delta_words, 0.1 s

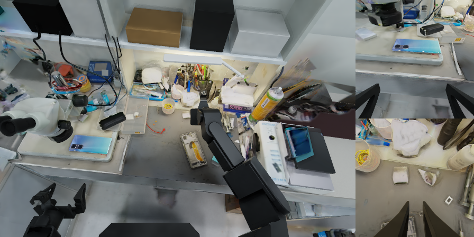R 130 670 425, -7 84 53, 100 4 8, 19. L -335 670 123, 1 37 93, 100 -2 -1, 99. Base. Camera 754, 5 85 52, 100 -6 0

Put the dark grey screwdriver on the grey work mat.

R right 21 down 7 away 3 tipnear 1 cw 5 close 1 L right 0
